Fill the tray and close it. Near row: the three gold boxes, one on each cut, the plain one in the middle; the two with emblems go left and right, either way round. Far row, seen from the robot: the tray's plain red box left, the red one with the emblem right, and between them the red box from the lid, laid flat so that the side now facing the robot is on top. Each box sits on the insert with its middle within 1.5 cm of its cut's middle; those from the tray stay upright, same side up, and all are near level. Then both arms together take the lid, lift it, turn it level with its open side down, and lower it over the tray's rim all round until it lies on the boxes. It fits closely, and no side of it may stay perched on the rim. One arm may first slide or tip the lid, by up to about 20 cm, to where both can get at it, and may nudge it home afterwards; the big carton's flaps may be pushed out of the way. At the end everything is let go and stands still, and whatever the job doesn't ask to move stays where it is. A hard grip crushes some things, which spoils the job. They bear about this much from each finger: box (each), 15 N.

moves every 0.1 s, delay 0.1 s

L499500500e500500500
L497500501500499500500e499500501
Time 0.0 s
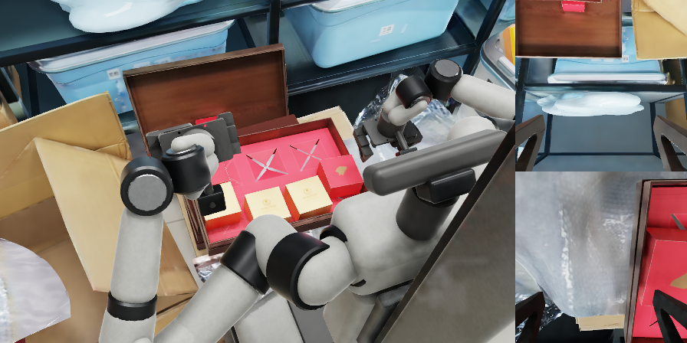C556 R573750429500600499405499470089e650691392 L474678389475564572405500467089e463697297

L494500504500499498500e498501503
L491501506500499497500e497501505
L486500508501498497500e496502506
L484501510501497496500e496502507
L483502511500497495500e495502508
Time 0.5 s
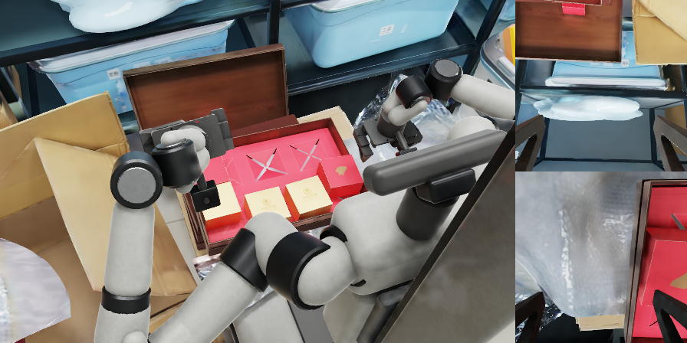C556 R573750429500600499405499470089e650691392 L470680392477567571406504466089e462697299

L482503513500497494500e494502510
L480505515500496494500e494502511
L480507516499496494500e494503512
L482509517499497493500e493502514
L482511519498497493500e494502514
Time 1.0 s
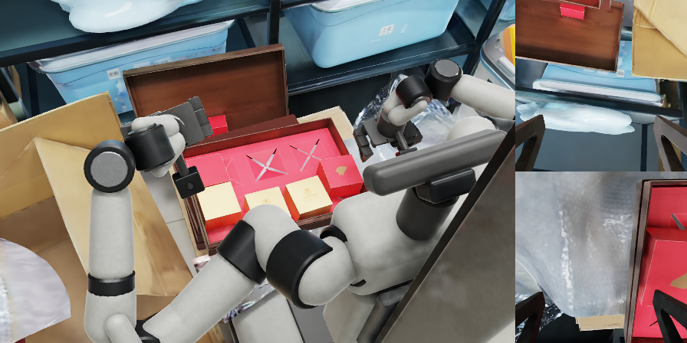C556 R573750429500600499405499470089e650691392 L462685399482572567409513461089e459698304

L483514520497497493500e493502515
L487516521497498494500e494501516
L488518522496498494500e494502517
L492520522496498494500e494501518
L494522522495498496500e495500518
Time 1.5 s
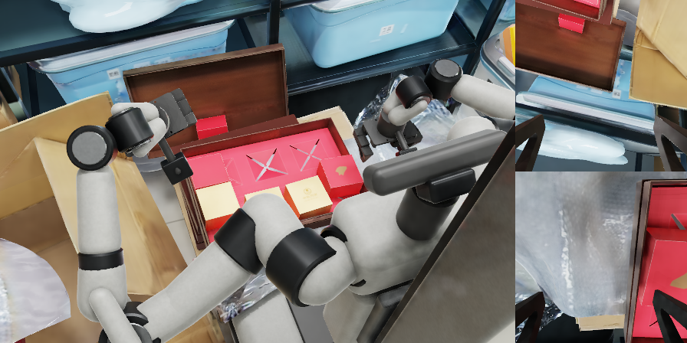C556 R573750429500600499405499470089e650691392 L455698411490581558413521456089e456698313

L499524522494500496500e495499518
L502526521493501496500e495498519
L505525520493501498500e496498518
L508527519493502499500e497497518
L511527517493502499500e497497518
